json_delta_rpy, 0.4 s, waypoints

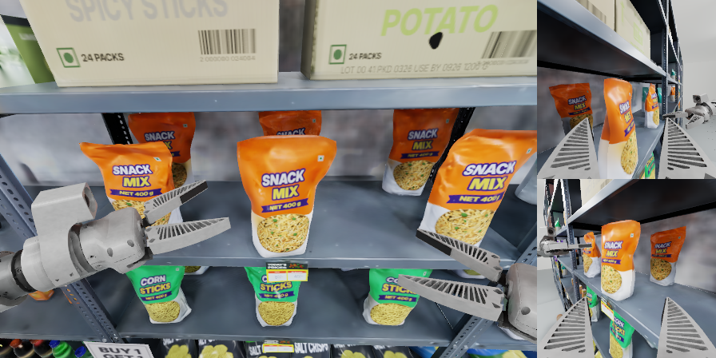R 315 -227 111, 66 74 -14, 74 -67 0, 119. L 366 126 197, 48 -88 7, -88 -48 0, 119. Base. Camera 56 24 420, 87 0 -50, -1 -100 -2

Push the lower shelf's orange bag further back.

{"right": {"grip": 1.00}, "left": {"position": {"x": 0.3, "y": 0.8, "z": 1.3}, "rotation": {"roll": -0.1, "pitch": -0.1, "yaw": 0.1}, "grip": 1.00}}
